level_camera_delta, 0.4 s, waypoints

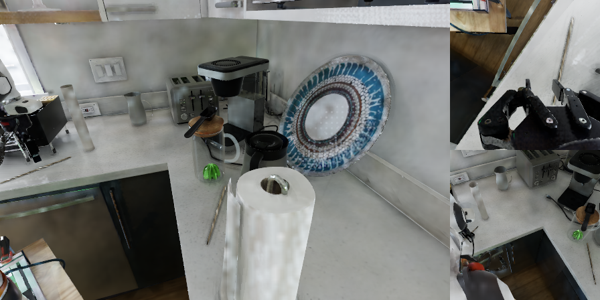R -692 432 706, 2 100 -1, -77 2 63, 45. Camera 514, -1 51 86, 100 2 0

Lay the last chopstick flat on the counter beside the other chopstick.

R448528531501506502499
